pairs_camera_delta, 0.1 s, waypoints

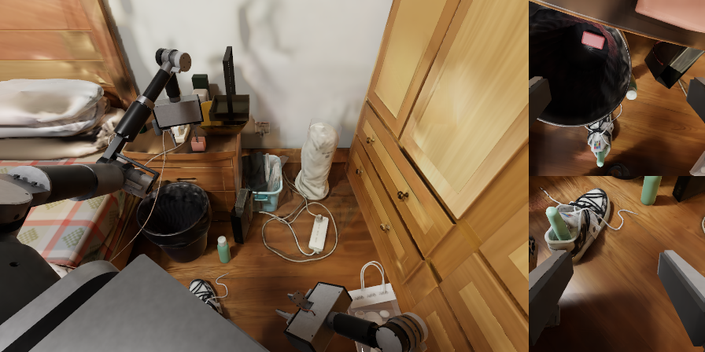R 58 345 673, -55 20 81, 64 -51 57, 44. L -290 -130 931, 1 73 68, 95 -21 22, 72. Base. Head 34 43. Camera 1086, 0 -73 -68

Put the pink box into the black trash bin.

R: position x=+0 y=+0 z=+0 rotation rx=+0.3 ry=-0.2 rz=+0.1 grip=-1 | L: position x=+15 y=-35 z=+0 rotation rx=-0.2 ry=+8.5 rz=+8.3 grip=+1 | base forward=+0 left=+0 turn_left=+0.0 | head pan=-0.2 tilt=+0.0
